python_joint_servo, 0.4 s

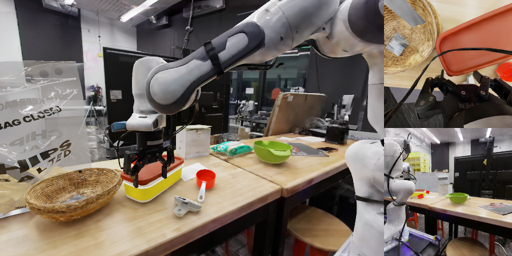R joints 45 8 -3 -113 -1 122 -143, 439 389 69, 0 0 -100, 7 -100 0, 88. Camera -25 579 323, 80 -58 -18, -58 -81 3
arm.servo_j([0.777, 0.145, -0.052, -1.980, -0.011, 2.134, -2.488])
arm.gripper.move(0.088)

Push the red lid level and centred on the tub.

arm.servo_j([0.777, 0.135, -0.051, -1.990, -0.010, 2.133, -2.488])
